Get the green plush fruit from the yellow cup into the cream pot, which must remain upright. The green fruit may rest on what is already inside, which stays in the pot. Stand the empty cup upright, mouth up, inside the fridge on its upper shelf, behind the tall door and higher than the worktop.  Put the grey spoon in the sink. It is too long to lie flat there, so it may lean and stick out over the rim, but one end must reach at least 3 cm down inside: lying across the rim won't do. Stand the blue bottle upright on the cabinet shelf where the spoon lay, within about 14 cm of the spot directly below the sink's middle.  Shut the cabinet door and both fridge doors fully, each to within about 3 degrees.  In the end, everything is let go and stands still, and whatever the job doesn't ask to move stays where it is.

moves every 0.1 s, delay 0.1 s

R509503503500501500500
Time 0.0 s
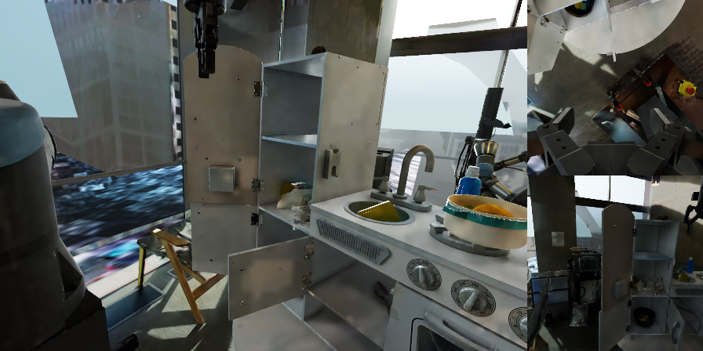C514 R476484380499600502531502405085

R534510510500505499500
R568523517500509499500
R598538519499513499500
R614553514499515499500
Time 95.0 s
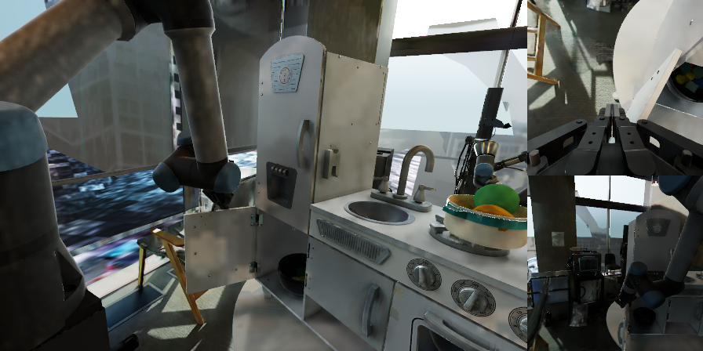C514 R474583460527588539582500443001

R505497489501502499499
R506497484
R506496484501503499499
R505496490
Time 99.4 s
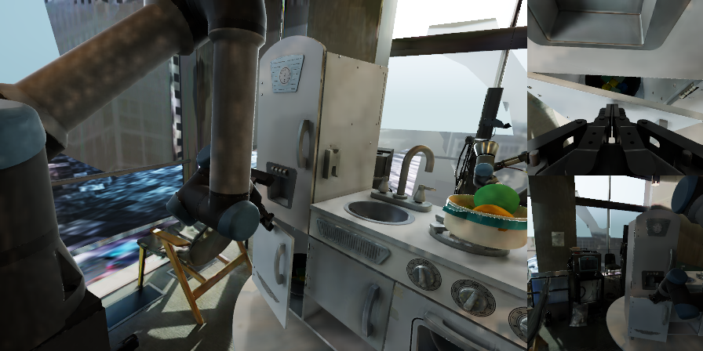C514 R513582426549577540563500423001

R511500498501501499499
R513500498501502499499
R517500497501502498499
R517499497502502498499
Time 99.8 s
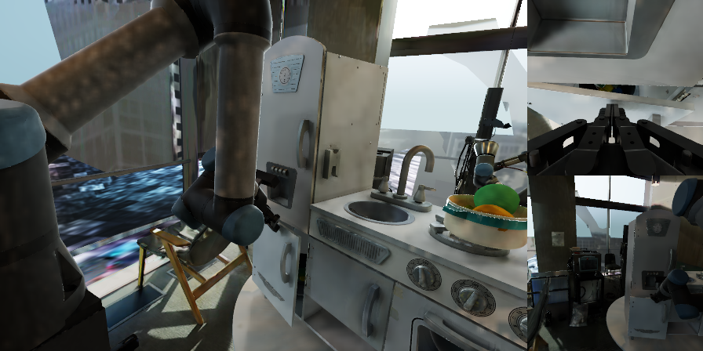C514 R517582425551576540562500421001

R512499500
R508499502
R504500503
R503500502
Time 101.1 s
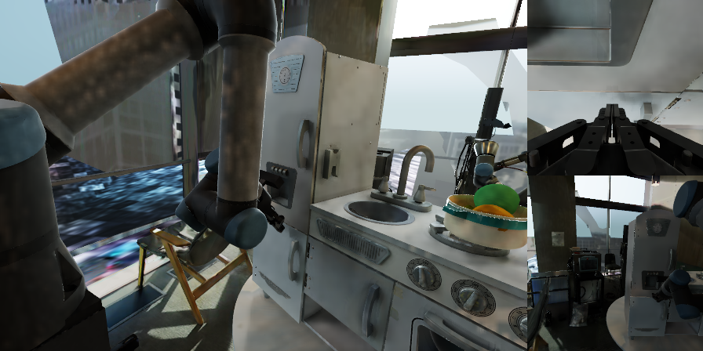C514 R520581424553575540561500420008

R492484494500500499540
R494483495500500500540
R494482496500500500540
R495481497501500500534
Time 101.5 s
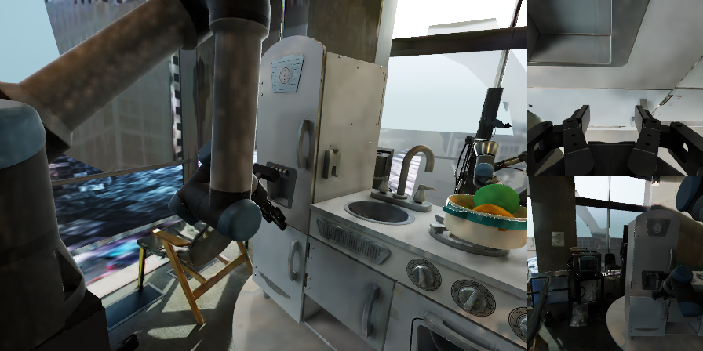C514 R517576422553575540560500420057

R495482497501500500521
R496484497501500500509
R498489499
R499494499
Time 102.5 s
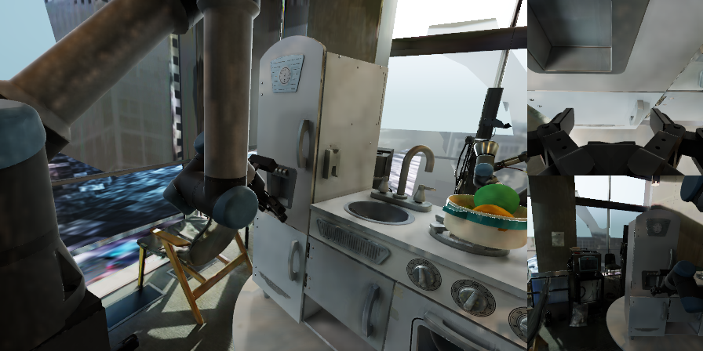C514 R515570420553574541560500420085

hold
hold
hold
hold
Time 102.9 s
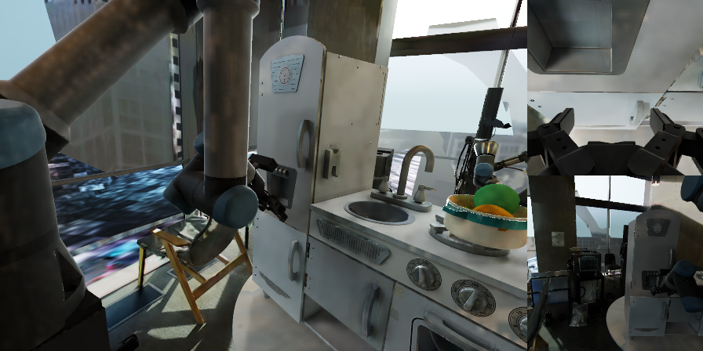C514 R515570420553574541560500420085

hold
hold
hold
hold
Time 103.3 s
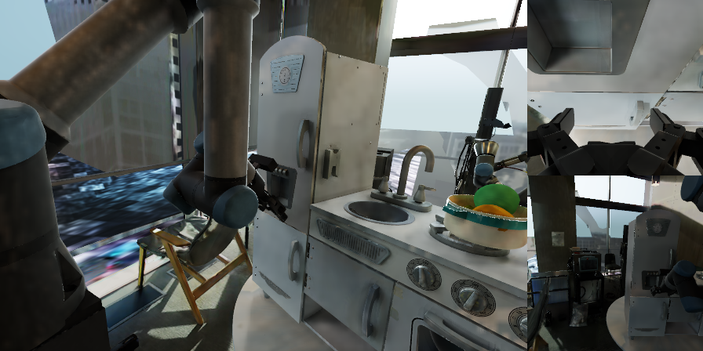C514 R515570420553574541560500420085

hold
hold
hold
hold
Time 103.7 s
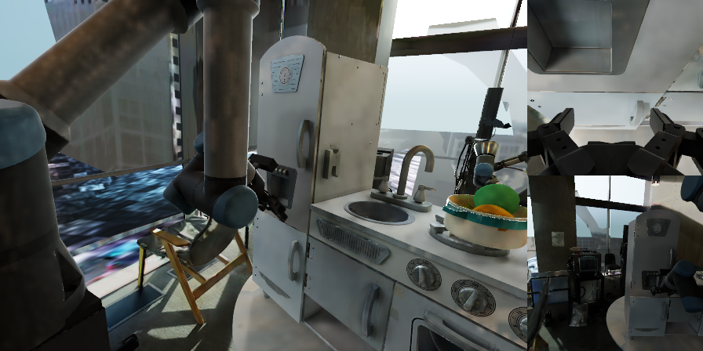C514 R515570420553574541560500420085

done
